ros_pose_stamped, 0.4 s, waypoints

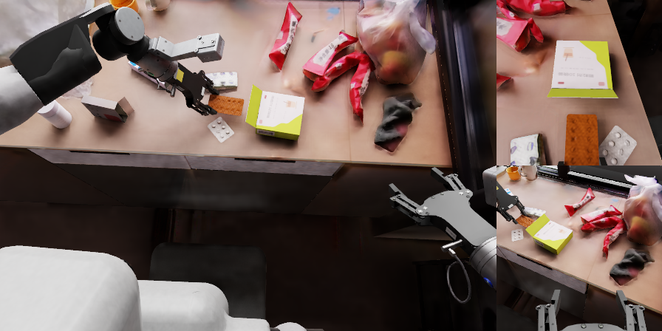R 260 -427 229, 76 31 -57, 39 -92 0, 70. L 499 -56 37, -5 -57 -82, -100 8 0, 45. Camera 109 -156 758, 31 1 -95, 5 -100 1
right_pose: {position: {x: 0.2602, y: -0.4270, z: 0.2289}, orientation: {x: -0.869, y: -0.176, z: -0.454, w: 0.089}}
right_gripper: {position: 0.0704}
left_pose: {position: {x: 0.4987, y: -0.0558, z: 0.0374}, orientation: {x: 0.648, y: -0.700, z: 0.203, w: 0.222}}
left_gripper: {position: 0.0454}

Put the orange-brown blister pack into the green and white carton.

left_pose: {position: {x: 0.4989, y: -0.0640, z: 0.0263}, orientation: {x: 0.645, y: -0.703, z: 0.203, w: 0.221}}
left_gripper: {position: 0.0415}
